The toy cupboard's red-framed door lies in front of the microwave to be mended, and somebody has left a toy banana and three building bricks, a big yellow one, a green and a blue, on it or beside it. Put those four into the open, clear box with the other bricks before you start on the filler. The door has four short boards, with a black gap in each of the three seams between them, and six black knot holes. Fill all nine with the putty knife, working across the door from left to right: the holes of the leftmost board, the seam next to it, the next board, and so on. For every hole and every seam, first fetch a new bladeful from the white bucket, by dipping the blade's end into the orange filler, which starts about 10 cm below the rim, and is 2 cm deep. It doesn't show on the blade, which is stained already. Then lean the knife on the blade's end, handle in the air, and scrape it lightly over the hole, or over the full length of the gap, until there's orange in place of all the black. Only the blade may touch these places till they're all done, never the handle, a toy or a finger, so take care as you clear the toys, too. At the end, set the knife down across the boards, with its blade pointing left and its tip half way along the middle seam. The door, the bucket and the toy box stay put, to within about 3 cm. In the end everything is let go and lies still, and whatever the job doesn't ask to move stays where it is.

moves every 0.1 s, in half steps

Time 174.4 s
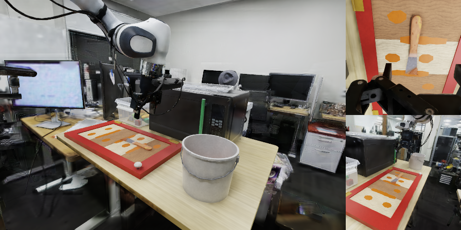C516 R471550410483598513444502417087e399437330

R498494502499504506500
R498494502499504506500
R499494504499504504500
R501496504
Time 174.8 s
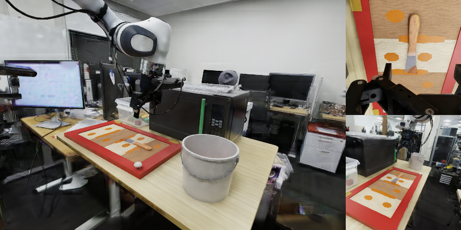C516 R471549410482598513443500418087e399437330

R501498506
R501502504
R502504502
R502504502
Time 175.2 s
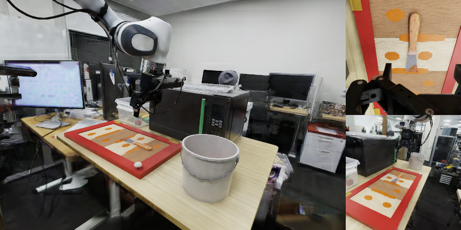C516 R471549410481597513442500418087e399437330

hold
hold
hold
hold
